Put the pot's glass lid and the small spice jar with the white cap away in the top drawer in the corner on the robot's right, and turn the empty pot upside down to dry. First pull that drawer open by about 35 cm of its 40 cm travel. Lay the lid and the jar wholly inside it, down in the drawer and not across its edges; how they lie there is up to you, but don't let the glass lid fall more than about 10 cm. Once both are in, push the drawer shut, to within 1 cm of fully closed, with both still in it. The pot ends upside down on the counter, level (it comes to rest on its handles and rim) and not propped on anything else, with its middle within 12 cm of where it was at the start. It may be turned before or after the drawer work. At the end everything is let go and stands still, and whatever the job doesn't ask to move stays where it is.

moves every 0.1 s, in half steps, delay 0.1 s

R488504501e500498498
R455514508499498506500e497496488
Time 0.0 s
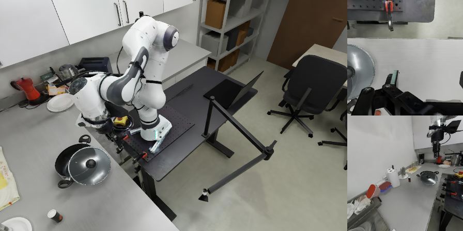C545 R431686382518598500571487431084e477600486

R403530519499494514500e494492476
R343548538500488524500e489486461
R297564562505482530500e483480447
R265578591509476535500e472478436
R252586620513468537500e464476431
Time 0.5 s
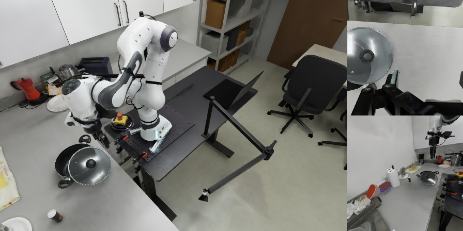C545 R409692388505600501576497435084e475599482

R325564592512474525500e469484449
R333566611516466523500e463484449
R329568636520456524500e455486450
R319582675526444526500e443486451
R333594700530436521500e433488452
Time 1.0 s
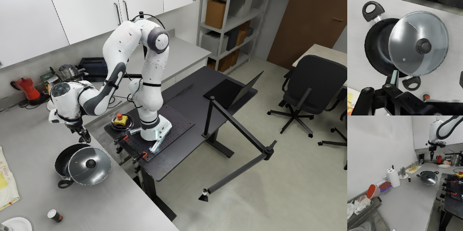C545 R371706410484598509586518452084e468595472

R367600702531432515500e424492459
R406598689529430507500e423494469
R443594668526428502500e424498481
R471586643522432498500e429502490
R492576617516436497500e438504497
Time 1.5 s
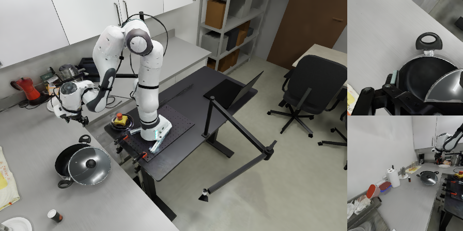C545 R349724448470594518595531496084e456594465

R506564590512446497500e448504501
R512548565508456497500e460504504
R512532541504468498500e474504504
R506514522502480498500e488502503
R501504510500488500500
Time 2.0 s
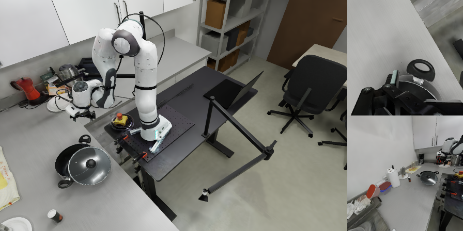C545 R350735463468594515593528524084e447595465

R498498504500492502500
R498496504
R499496506
R499496506
R501498506
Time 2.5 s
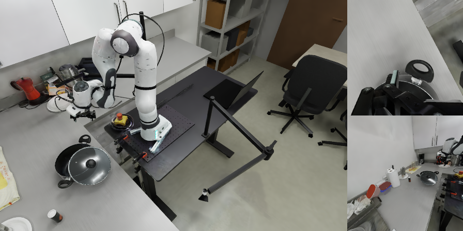C545 R350735463468594514592528527084e446595465

hold
hold
hold
hold
hold
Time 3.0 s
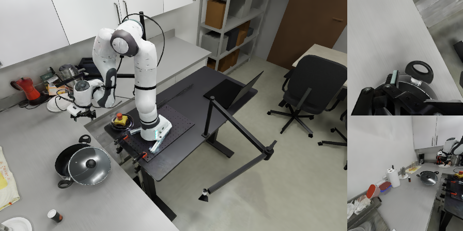C545 R350735464467593514592528529084e446595466

R498498500502498500500e500500500
R490498505506490499500e494500499
R481500512512478499500e484502497
R468502519518464498500e470504497
R454506528524450498500e453508496
R443514535532436495500e436512498
R435524542537424493500e420518499
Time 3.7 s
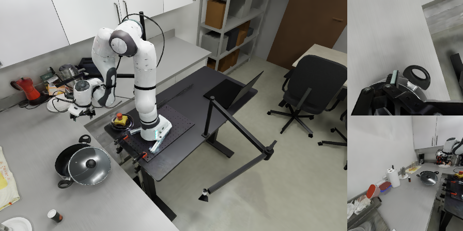C545 R348735467464592516584524549084e444595466

R432532546541414490500e406522502
R430540550545404488500e398528505
R431550556547398484500e393534512
R435558562548392480500e389542516
R441568563550386477500e388548522
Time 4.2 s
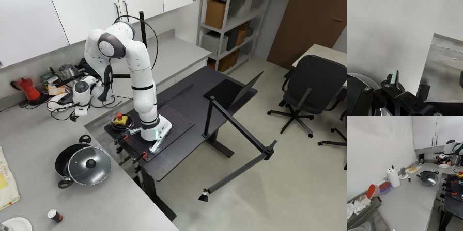C545 R339739476460589519541498591084e432598467

R448576565550382474500e388554528
R458582568550382472500e391560534
R466588569548382470500e395566539
R476590570544382470500e401570543
R484592572539386468500e408572546
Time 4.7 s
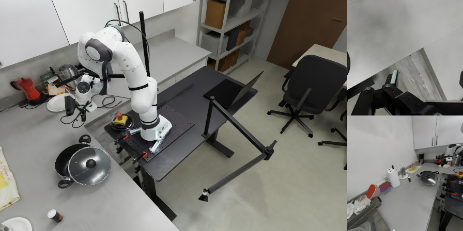C545 R335749489460590520472468590084e417605471

R492592573537390469500e416574550
R498590570533396469500e424574549
R504584566530404471500e434572548
R505578562524414474500e442568543
R505568554520424476500e451562538
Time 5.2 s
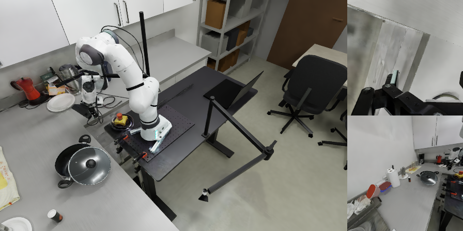C545 R338764505467593518416462539084e405615480

R502558544516438480500e459554534
R499548532511450485500e468546527
R494534519507466489500e476534518
R486522505503480494500e483524510
R484514497500490498500
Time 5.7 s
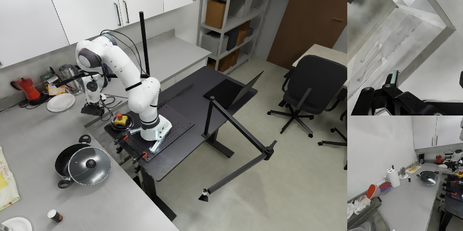C545 R343773515472595517404472500084e400623486

R486510495
R488506497
R488506495
R488506495
R490506495
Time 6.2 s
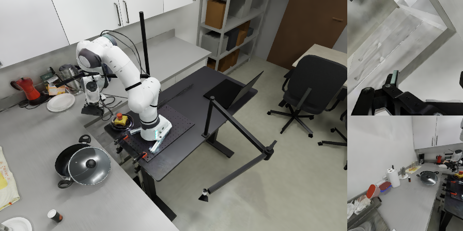C545 R341774515472595516404473496084e399624487

R494506499
hold
hold
hold
hold
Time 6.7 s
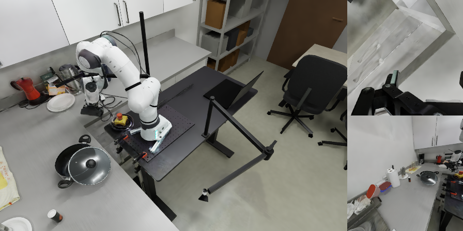C545 R340775514472595515404473496084e398625487

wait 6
R499516492496514500500
R497536484492530503500
R498560480488544503500
R500580480488550503500
R500596482488550503500
R499604486490550503500
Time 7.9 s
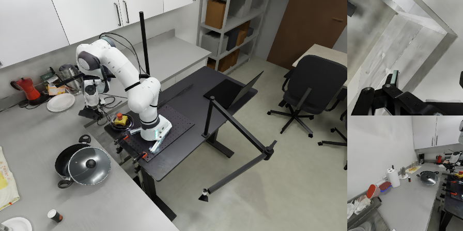C545 R340781511474596514405472516084e396629488

R497584494492538503500e467560515
R500586498494530501500
R498588498496522500500
R496574500500516502500
R502582504502506500500
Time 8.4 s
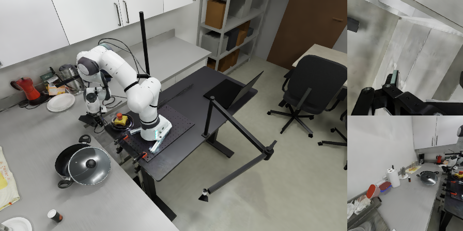C545 R341796508477596513410474536084e391639492

R509590509504496498500
R509580511504494498500
R516586517508486497500
R520590522510478495500e488574527
R516576521510478497500
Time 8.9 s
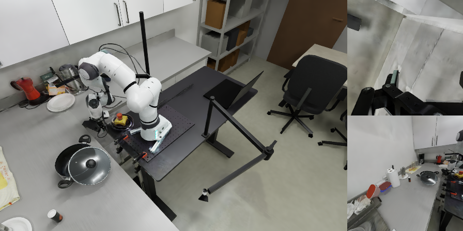C545 R344810509479597514408476532084e388650496

R519576528510470495500
R521576538511464493500
R521576550513456491500
R519578557515452489500
R509586553519450490500
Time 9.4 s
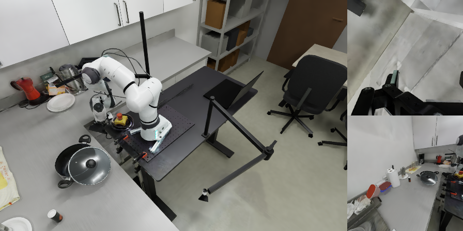C545 R348822515481597515403479512084e387661500

R496594547521450490500
R491576529517464492500e473582462
R478578526520466496500e471588448
R470582527524464500500
R468572529524470500500
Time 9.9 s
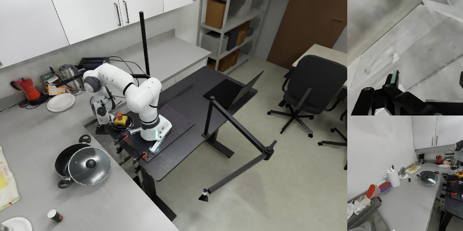C545 R349836522481596520402484486084e384675498

R452572520527470506500
R437570514529468509500
R440554507525472510500
R438542497525472512500e484558427
R439528495525472514500e483544425
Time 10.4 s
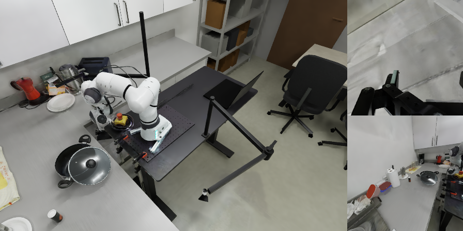C545 R341847523474592530406484469084e382687490

R437518494525474516500
R449512492519482514500
R457506492517484515500
R463504495515486513500
R468502497513488513500
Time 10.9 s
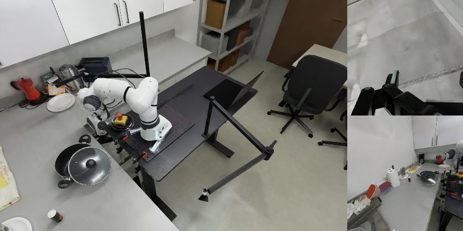C545 R332850521465586536412483455084e380692481

R470502497511490513500
R472500496511490513500
R473500494511490511500e494514454
R473500492511488511500e494514452
R475500492509490511500
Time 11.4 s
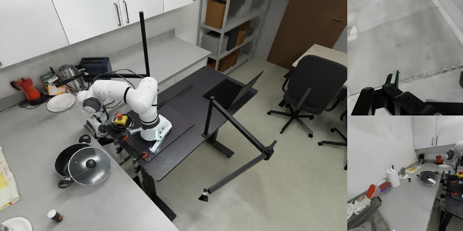C545 R328850520459582539415482450084e379693478

R477498494507492509500
R484498497505494508500
R488498501503496508500
R488498503503496508500
R490498503503496506500
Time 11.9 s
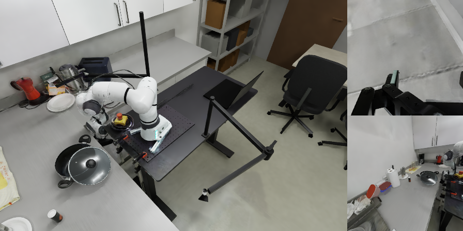C545 R327850519456580540417481448084e379694475

R492500499
R494500497
R495500494
hold
hold
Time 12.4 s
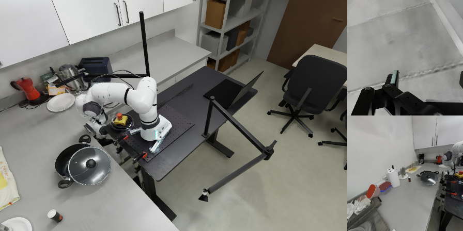C545 R325850519454579540418480446084e378695473

R502500504
R500500504
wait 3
R500504498500500502500e501500516
R495512492503494508500e507500537
R482514483506488518500e514500567
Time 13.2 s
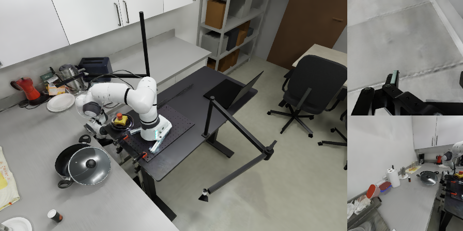C545 R325850519453578540419479446084e379695474

R470506479510486523500e520498591
R460488481514488527500e525494598
R461476489514492521500e522490584
R476476496511496511500e513486555
R490482497508496503500
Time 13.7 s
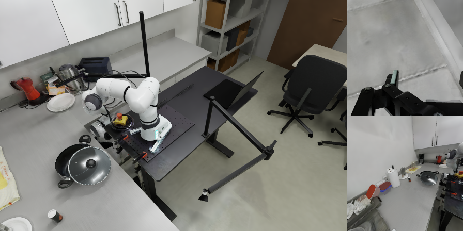C545 R318851516438567540427469439084e382696485

R499486494506496499500
R503490492504496498500
R505490492504496496500
R505490493504498496500
R506490497
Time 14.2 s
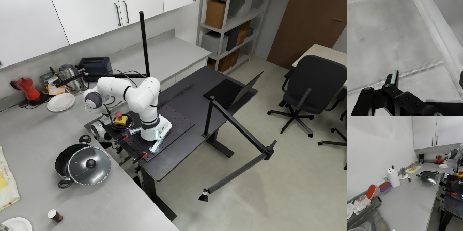C545 R317850515436566541428469438084e382696487

R504490500
R504492504
R502494504
R502498504
hold
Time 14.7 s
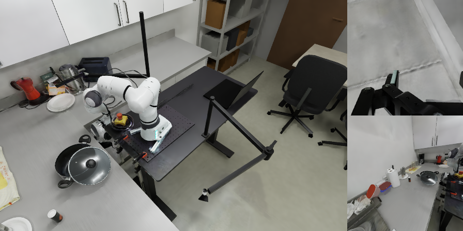C545 R317849515437566541428470437084e382694488

hold
hold
hold
hold
hold
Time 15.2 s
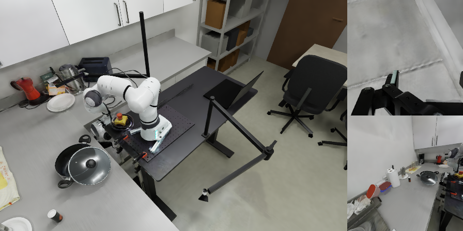C545 R317849515437566541428470437084e382694488

R492502505e500506498
R479498516502500502500e502510498
R474498522e502512498
R478500520e502512498
R487504515
R495510508
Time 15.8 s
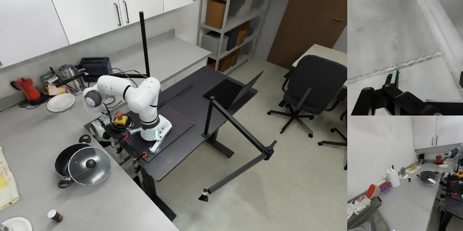C545 R315847517436565542428470437084e382694489

R497510506
R497510506
R497510506
R496510504
R494508505
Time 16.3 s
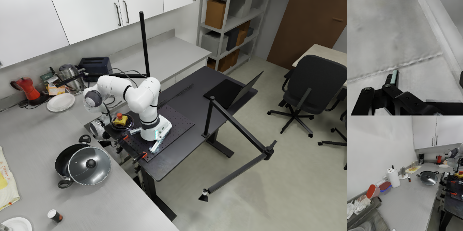C545 R315848518437565542428471437084e382694489

R494504503
R492502503
R492498501
R492496501
R492496501
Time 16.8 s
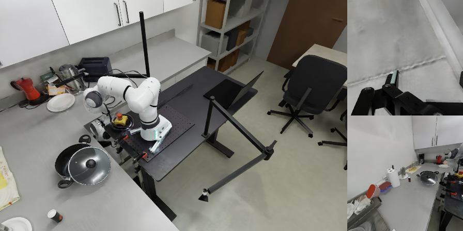C545 R315849518437566542428471437084e383696489

R492496501
R492496501
R492496501
R492496501
R499498506e500500502
R514502519500502500500e503500508
R520504524500504498500e505500512
R520504522e505500512
R520504522
R520504522
R520504522
R520504522
R520504522
R520504522
R520504522
R520504522
R520504522
R520504522
R520504522
R520504522
R520504522
R544510526500506498500e506496518
R601518531501514494500e506488526
R658524536503522490500e509480533
R684524538503524488500e509476537
R680524540503524486500e509476537
R671524549501522484500
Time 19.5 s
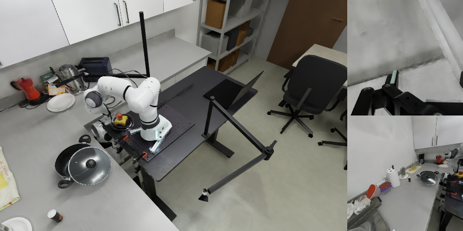C545 R317849516436563543428471437084e383695488

R660524560499524484500
R651524569499524484500
R645524575499524484500
R643524578501524484500
R643524578501524484500
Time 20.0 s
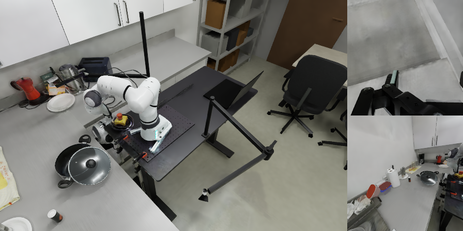C545 R320849513436564543428471437084e382694488

R643524578501524484500
R643524578501524484500
R643524578501524484500
R643524578501524484500
R643524578501524484500
R643524578501524484500
R643524578501524484500
R500500500500500500500
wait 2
R504502500
R506500499
R506500499
R506502501e503498506
R506508503495500494500e502500504
R508514505493500489500e500502502
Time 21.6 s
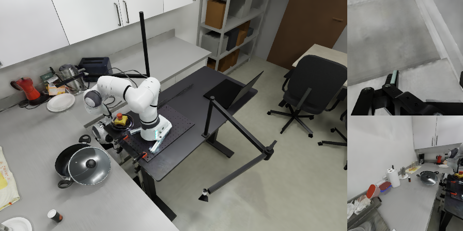C545 R320849513436564543428471437084e382694488

R511522509488498481500e500504498
R513524513484498475500e499508492
R515524515481498470500e499512488
R520520516481498468500e498514482
R522514516481500468500e498518480
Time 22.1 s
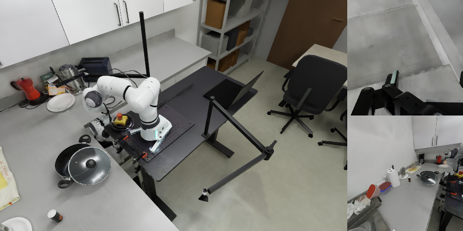C545 R320852513445576535426475438084e382695488

R525508516483502469500e498520480
R525502516483504471500e500522480
R525498514486506473500e500520482
R525496514488506477500e501516486
R523496514493506485500e499512488
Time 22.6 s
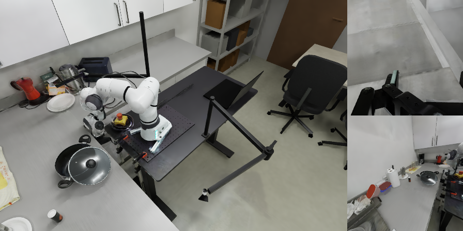C545 R321851513459588525424482437084e382696486

R522498516495506490500e499506492
R520500516497506494500
R520500516500506496500
R520500516500506496500
R520500516502506498500
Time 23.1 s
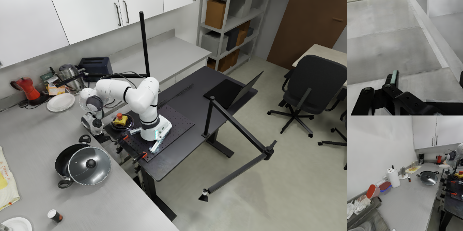C545 R322851512464591522423484438084e382698485

R520500516502506498500
R518502517500506498500
R518502517500506498500
R518502517
R518502517
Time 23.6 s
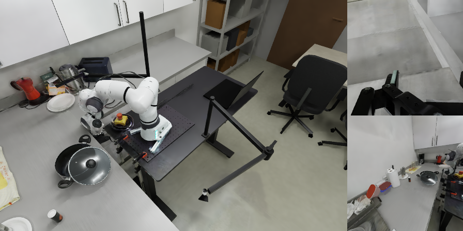C545 R322851512464591522423484439084e381698483

R518502517
R518502517
R518502517
R518502517
R532504517500506496500e501494506
R566510516501508492500e497482508
R612514516501510486500e495466510
R658518512502512482500e491452515
R694518511502514478500e491442517
R702518514502514474500e494444523
R689518527502514474500e498456526
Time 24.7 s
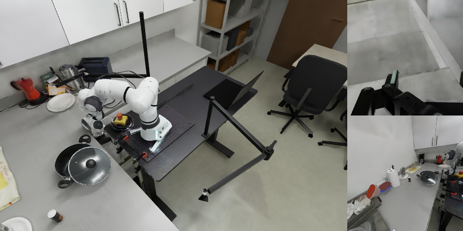C545 R326851509464590523422485439084e380695482

R672518543502514476500
R654518561504514480500
R643518572504514482500
R635518578506514481500
R635518578506514481500
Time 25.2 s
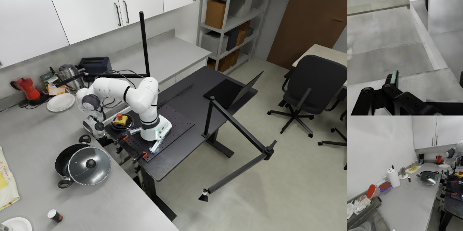C545 R331851503467592521422486439084e379691481

R635518578506514481500
R635518578506514481500
R635518578506514481500
R635518578506514481500
R635518578506514481500
R635518578506514481500
R635518578506514481500
R635518578506514481500
R500500500500500500500
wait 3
R514504497493498495500e506500526
R533506489485496487500e517504551
R543504486478494484500e520506565
R541504486481494486500e519504555
R533506491487496491500
